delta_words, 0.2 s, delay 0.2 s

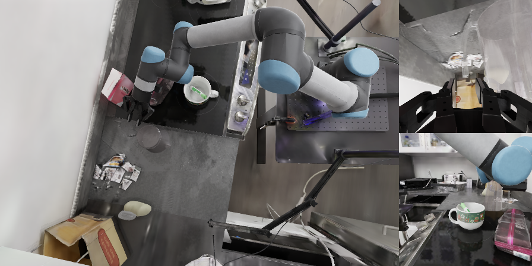R -269 1041 150, -37 57 -73, 89 0 -45, 31. Camera 1186, 0 100 9, 100 0 0

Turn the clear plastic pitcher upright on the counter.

R left 5 down 23 near 9 tipaway 0 open 1
